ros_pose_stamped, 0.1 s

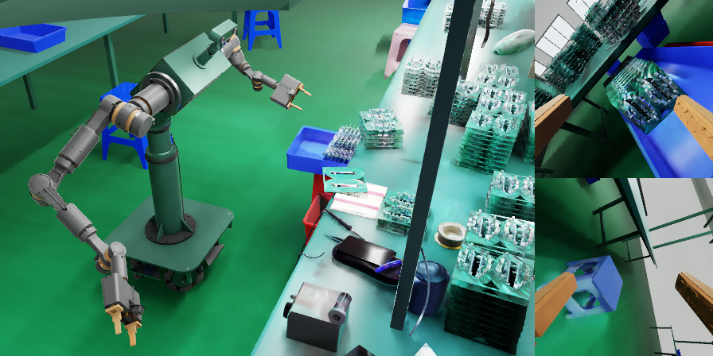R 512 -984 9, 60 -77 -22, -14 -37 92, 72. L 508 471 38, 95 -21 -24, -32 -67 -67, 72. Base. Camera 1194 -1692 1099, -31 77 -55, 93 37 0
right_pose: {position: {x: 0.5124, y: -0.9840, z: 0.0091}, orientation: {x: 0.771, y: 0.125, z: 0.300, w: 0.547}}
right_gripper: {position: 0.0720}
left_pose: {position: {x: 0.5078, y: 0.4710, z: 0.0376}, orientation: {x: -0.692, y: 0.372, z: -0.596, w: 0.166}}
left_gripper: {position: 0.0719}
base: {forward: 0.0000, left: 0.0000, turn_left: 0.000}

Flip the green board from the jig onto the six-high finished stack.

left_pose: {position: {x: 0.5077, y: 0.4710, z: 0.0377}, orientation: {x: -0.693, y: 0.372, z: -0.595, w: 0.166}}
base: {forward: 0.0029, left: -0.0013, turn_left: 0.000}
